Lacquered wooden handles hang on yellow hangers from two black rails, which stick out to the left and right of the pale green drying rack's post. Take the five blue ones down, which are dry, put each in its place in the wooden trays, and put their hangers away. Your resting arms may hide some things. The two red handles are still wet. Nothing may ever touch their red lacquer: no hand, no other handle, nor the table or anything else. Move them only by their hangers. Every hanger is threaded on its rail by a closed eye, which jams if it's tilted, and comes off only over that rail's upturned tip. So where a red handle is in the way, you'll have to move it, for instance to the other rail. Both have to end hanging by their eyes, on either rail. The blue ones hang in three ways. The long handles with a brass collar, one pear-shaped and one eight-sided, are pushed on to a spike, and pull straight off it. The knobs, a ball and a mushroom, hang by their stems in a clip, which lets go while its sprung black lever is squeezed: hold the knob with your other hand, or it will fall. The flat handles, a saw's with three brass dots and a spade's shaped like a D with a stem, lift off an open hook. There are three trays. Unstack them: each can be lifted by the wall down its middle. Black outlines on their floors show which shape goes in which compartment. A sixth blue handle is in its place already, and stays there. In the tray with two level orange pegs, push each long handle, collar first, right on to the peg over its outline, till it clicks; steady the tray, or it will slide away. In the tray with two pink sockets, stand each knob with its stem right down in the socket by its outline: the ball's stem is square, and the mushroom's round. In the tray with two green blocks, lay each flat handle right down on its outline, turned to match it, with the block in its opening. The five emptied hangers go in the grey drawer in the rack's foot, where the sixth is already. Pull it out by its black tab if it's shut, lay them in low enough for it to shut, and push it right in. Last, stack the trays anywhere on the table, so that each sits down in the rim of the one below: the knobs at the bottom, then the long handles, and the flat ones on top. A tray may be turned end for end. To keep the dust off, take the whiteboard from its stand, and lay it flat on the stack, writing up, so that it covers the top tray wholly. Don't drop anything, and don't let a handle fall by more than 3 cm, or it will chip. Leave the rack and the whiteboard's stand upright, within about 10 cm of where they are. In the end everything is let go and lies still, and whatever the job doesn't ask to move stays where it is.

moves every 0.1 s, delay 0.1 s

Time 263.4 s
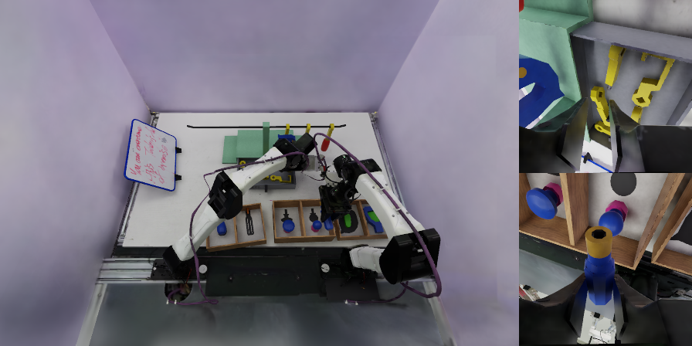C559 R555706325470595492595530512027 L523718392511588546500547411024

L482502484490483491500
L479497481488480487500
L478485483489477483495
L479477485490476481495
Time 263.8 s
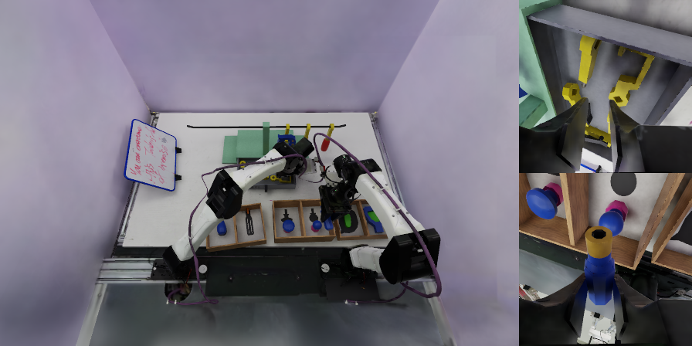C559 R555706325470595492594530512027 L517725387506593537512537408024

L482477486491475480495
L485482484490476480500
L485488482489476481500
L485490482488476481500
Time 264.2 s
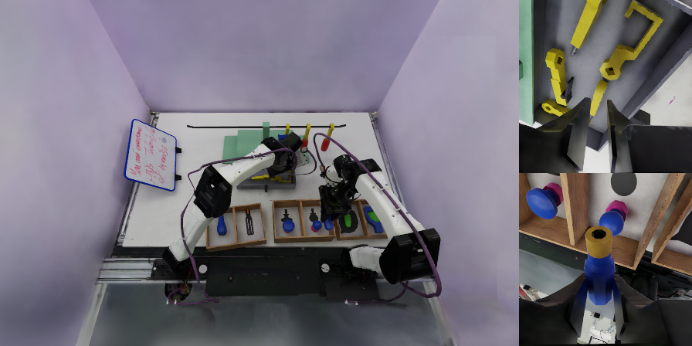C559 R555706325470595492594530512027 L510722382509595530538525411019

L485490483488476481500
L485488483489476481500
L486487483489477481494
L487487482489477481494
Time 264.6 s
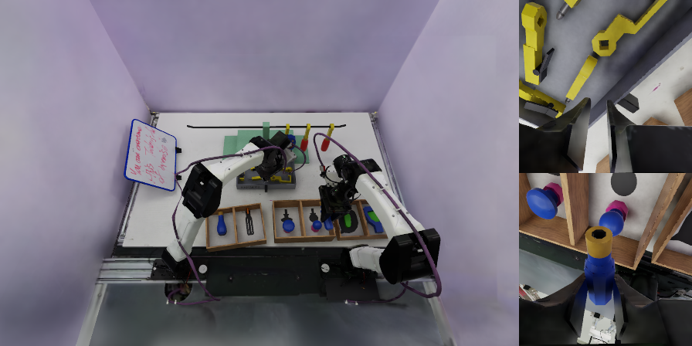C559 R555706325470595492594530512027 L502722377514597521560509421018

L487488483489477481493
L487489483489477481500
R485503500 L487490483489477481500
R470506499 L488489483490477481500
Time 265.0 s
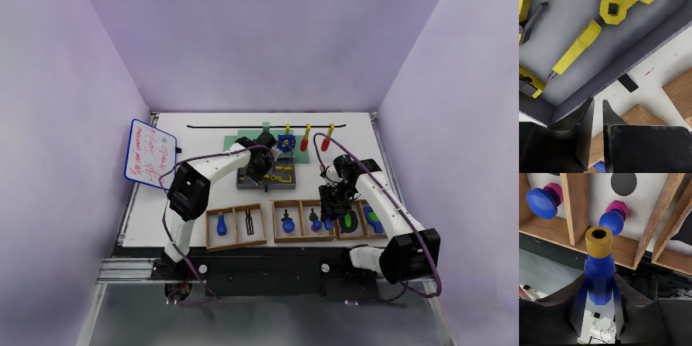C559 R555706325470595492595530512027 L495722371521597514577492437011

R470506500 L495489488493483484500
R465508502 L497489490494486485500
R463510504500504500490 L498489491495487485500
R458512504500504499490 L494492489494486486500
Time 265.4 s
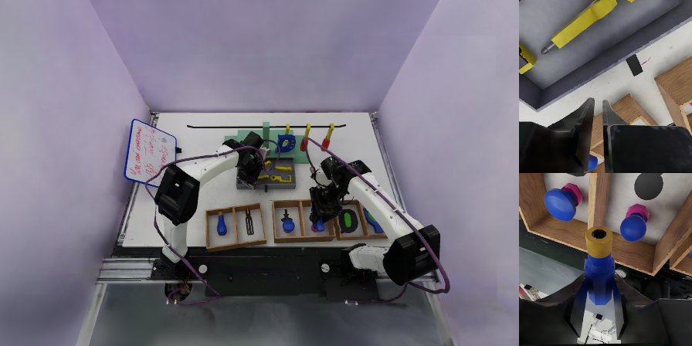C559 R547706324470595492594531515027 L491721367529595511586479453011

R454513504500503499490 L490491488493485486500
R453513507501505499490 L491490489493485486500
R454512509502505499490 L492490489493486486500
R452510511503505500490 L492491488493486486500
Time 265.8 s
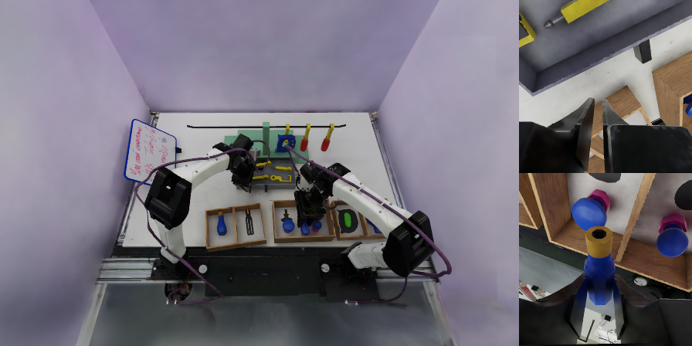C559 R535709322471595488594531515027 L487722364534594509590470467011

R450507513505505501490 L492492488493485485500
R450506514505505501490 L492492487493486486500
R448507513505504501490 L492491488493485486500
R448507513505504501490 L493491489494485485500
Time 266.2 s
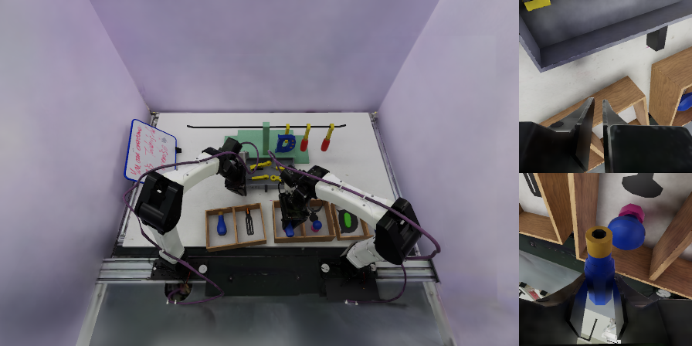C559 R521712321471595487594530514027 L482722360541591507591460486011

R449507512505504501490 L493492488494486486500
R449507511505504501490 L493492488494487486490
R451506511505503501490 L495491490495488487490
R455506510505503501490 L496492491496490488495
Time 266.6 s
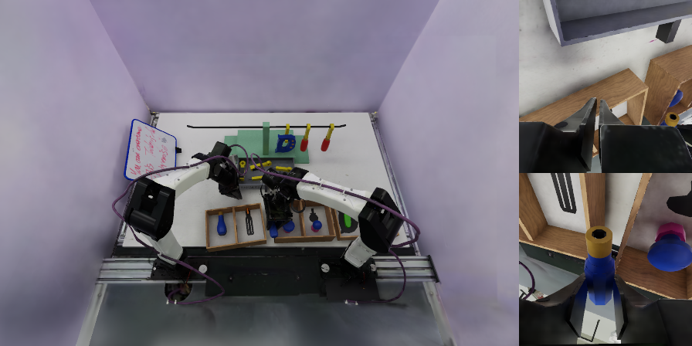C559 R509714321472595487594530513027 L478722356546588507589454501006

R462505510505503501490 L497493492496492489500
R468504509505503501490 L500493495498495491500
R473503509505503501490 L502493497500498492500
R476503509505502501490 L503494497501500493500
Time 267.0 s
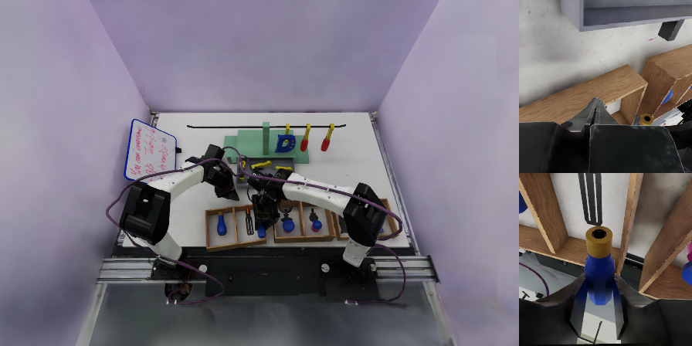C559 R497716322471595488595530512027 L476721354551586508585449513000

R479503508505501501490 L503494497501501494500
R481503508505501501490 L502494497501501495500
R482503508505501501490 L502495497501500495500
R482503508505501501490 L501495498501500496500
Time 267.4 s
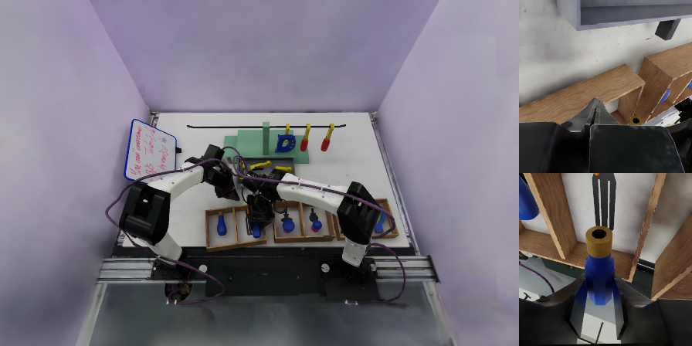C559 R493717322471595488595530511027 L477721354553585508584447513000

R482503508504501501490 L501497499501500497500
R484503507504501501490 L501498500
R487502507504500501490
R490501506505500501490
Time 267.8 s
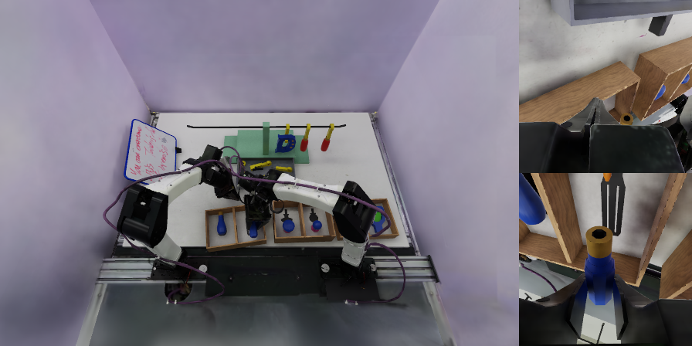C559 R491717322471595488595530511027 L477719354555583509582444513000

R491501507505500501490
R491501506505500501490
R491501507504500501490
R492501506504500501490
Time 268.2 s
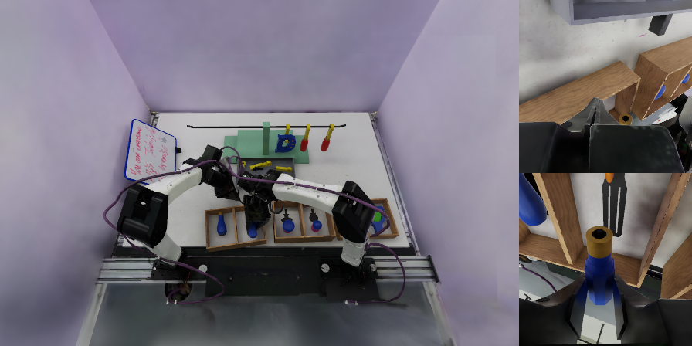C559 R490717322471595489595530511027 L477720354556583509582444512000

R495501505
R498501503
hold
hold
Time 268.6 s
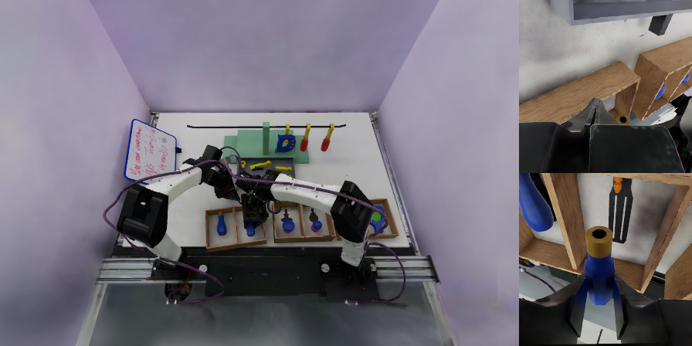C559 R488718324470595492595530512027 L477720354556583509582444512000

hold
hold
R500511499 L500510497
R499519498 L501517495
R500522498500499500490 L501518495
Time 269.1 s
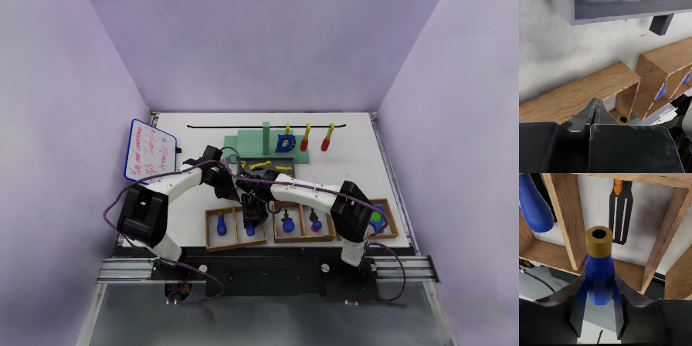C559 R488718324470595493594531512027 L477721353555583508582444513000

R503526496 L503513497
R503524496 L504508500
R503522497 L503506499
R503520497500499499490 L503506497
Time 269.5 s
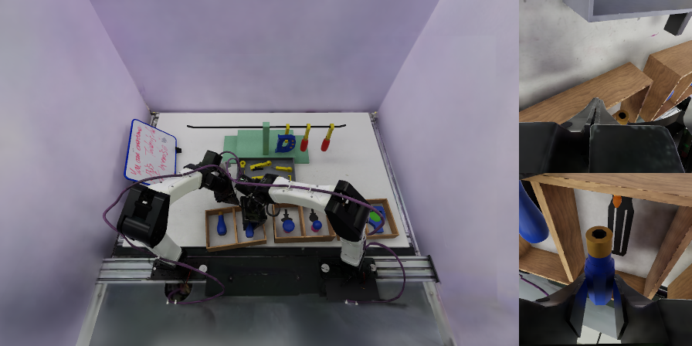C559 R487724324470595493594531513027 L476725351555583508582444514000

R504517497 L503504497
R504515498 L504502499
R505515497 L503501499
R505516497 L503501499
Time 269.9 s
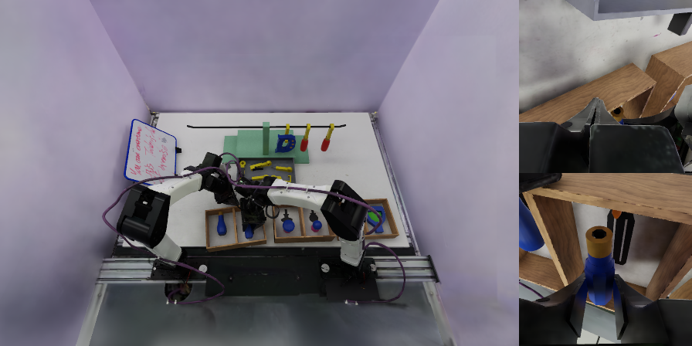C559 R486727324469595494594532513027 L476726351556583509581444514000

R506517496 L503501499
R506514497 L503501499
R507511496 L502501499
R507508496
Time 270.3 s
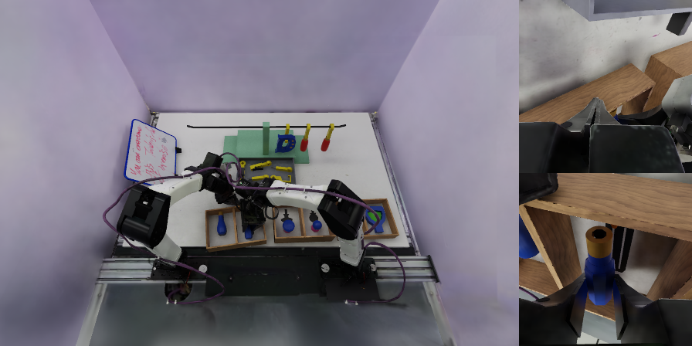C559 R486729324469595494594532513027 L477726351556583509582444513000

R508508496
R508507496
R508507496
R507506496
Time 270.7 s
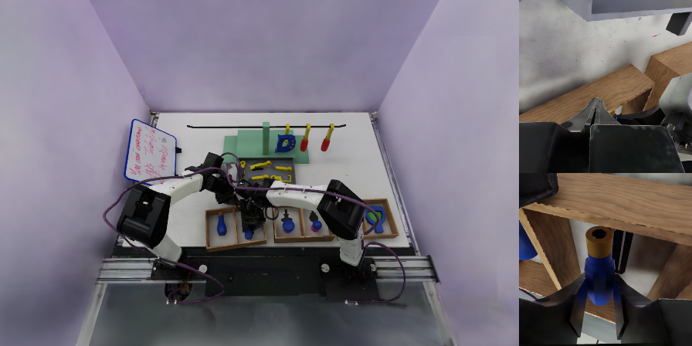C559 R486730324469595494594532513027 L477726351555583509582444513000

R505504498
R503501499
hold
hold
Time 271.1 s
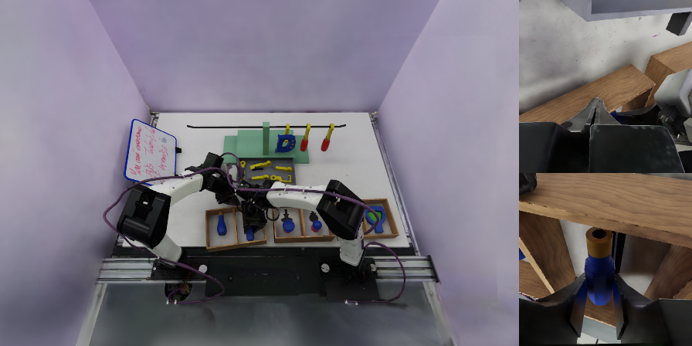C559 R487731323470595493594530513027 L477726351555583509582444513000

hold
R501498500501500500490
R501498499
R501498500
R500497500
R499496500
R499497500
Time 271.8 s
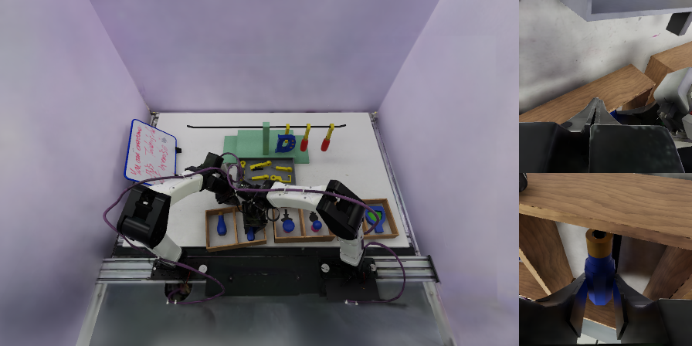C559 R488732323471596493595529513027 L477726351555583509582444513000

R499497499
R499497499
R499497499
R499497500
R499498501
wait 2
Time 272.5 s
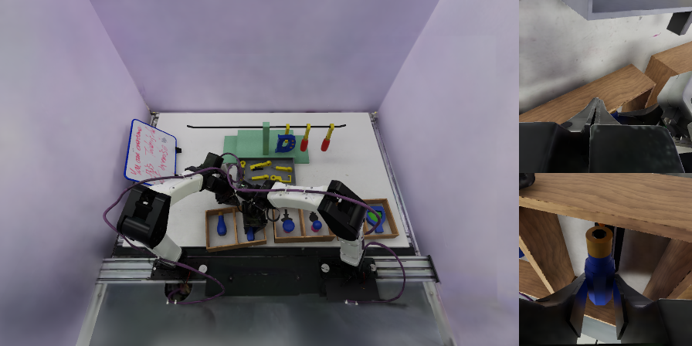C559 R488731323471595493594530514027 L477726351555583509582444513000

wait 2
R500500502 L501500499500501500500
R499500504 L501499498
R499500506 L501499497
R498500506 L502499496
R498500508 L502499496
R498501510 L502499497
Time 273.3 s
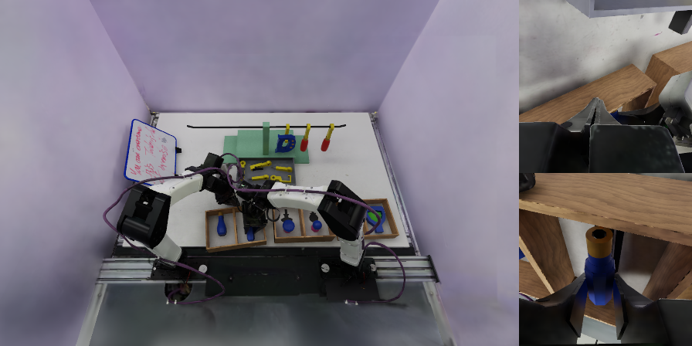C559 R488731323471595493594530514027 L477726350555583508582444513000

R497501511 L501499497
R497502512 L501499498
R497502512 L501499498
R497503512 L501499498
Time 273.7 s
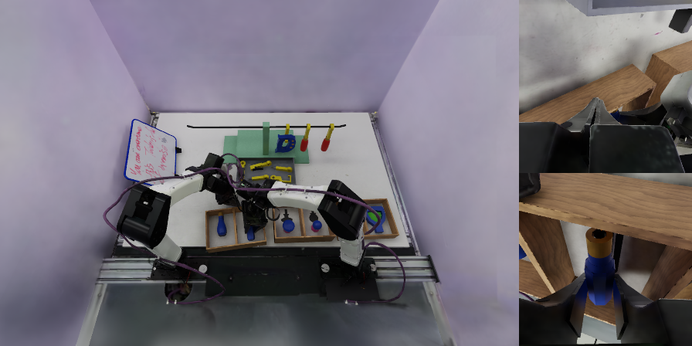C559 R488731323471595493594530514027 L477726350555583508582444513000

R497503511 L501499498
R497503512 L501499498
R497503512 L501499498
R497503512 L502499498
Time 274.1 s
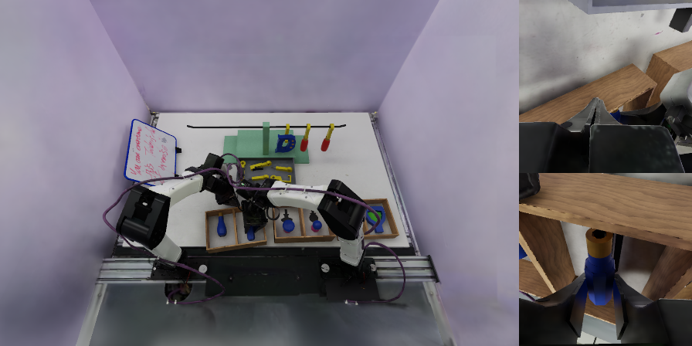C559 R488730323471595492594530515027 L477726350554583509582445512000

R497503511 L502499498
R497503511 L502500498
R497502510503501501490 L502500497
R496499506503500501490 L501500498
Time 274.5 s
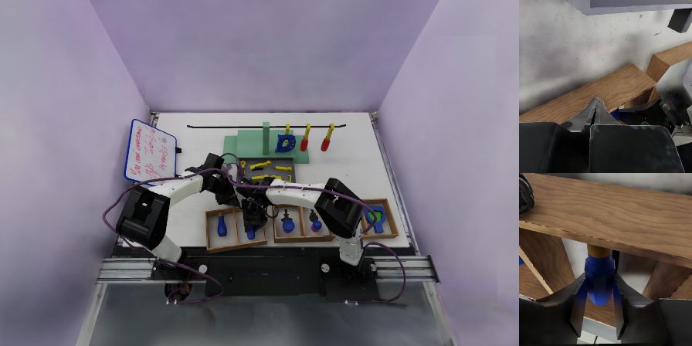C559 R488732326471595492595529513027 L477726350554583510583445512000

R497498498
R497498497
R497498497
R497498497
R498498498
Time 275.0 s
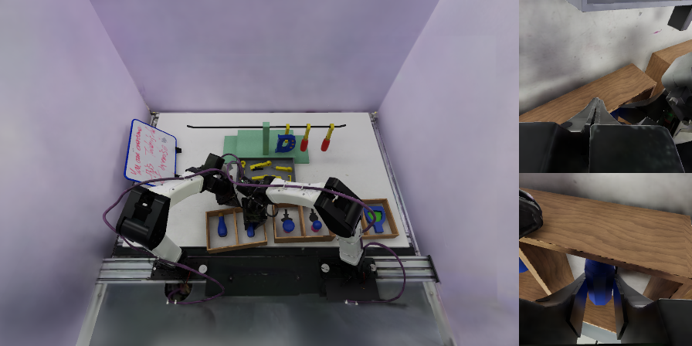C559 R488732327472596493595529513027 L478726350555583509582445512000

R498498498
R498498499
R498498499
R498498499
R499498500
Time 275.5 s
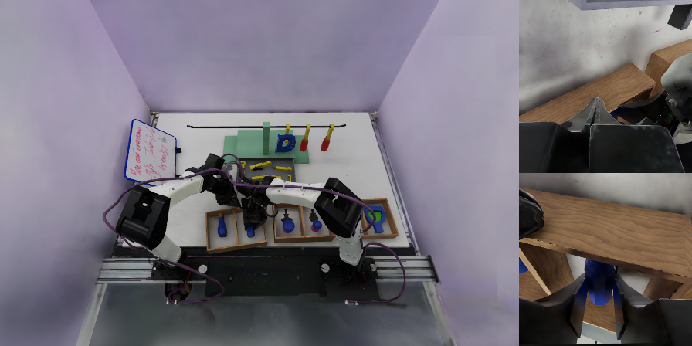C559 R488732327472596494595529514027 L478726350555583509582444512000

R499498500
R499498500
R499498499
R499498499
R499498499
R499498500
R499498500
R499498500
R498498500
R499499500
